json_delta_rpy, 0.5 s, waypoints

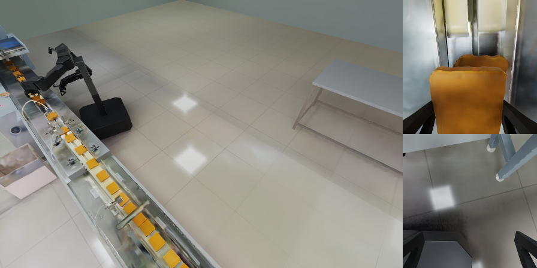R 382 -257 -192, 54 -6 -84, 6 -99 11, 99. L 525 236 89, 5 -11 -99, -97 -26 -2, 67. Base. Camera -162 2569 1303, -34 -60 -72, -87 50 0

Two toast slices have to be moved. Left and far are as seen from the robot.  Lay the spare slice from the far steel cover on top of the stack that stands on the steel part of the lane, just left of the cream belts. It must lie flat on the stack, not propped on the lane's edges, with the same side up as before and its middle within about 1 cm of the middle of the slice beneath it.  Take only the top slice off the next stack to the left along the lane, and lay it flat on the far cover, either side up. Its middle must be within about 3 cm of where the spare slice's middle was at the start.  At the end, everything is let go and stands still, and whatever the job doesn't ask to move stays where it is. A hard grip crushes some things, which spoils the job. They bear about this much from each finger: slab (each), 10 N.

{"right": {"position": {"x": 0.2, "y": 0.0, "z": 0.1}, "rotation": {"roll": 0.0, "pitch": -0.1, "yaw": -0.1}}, "left": {"position": {"x": -4.7, "y": 0.8, "z": -22.3}, "rotation": {"roll": 0.1, "pitch": 0.2, "yaw": 0.2}, "grip": 0.65}}
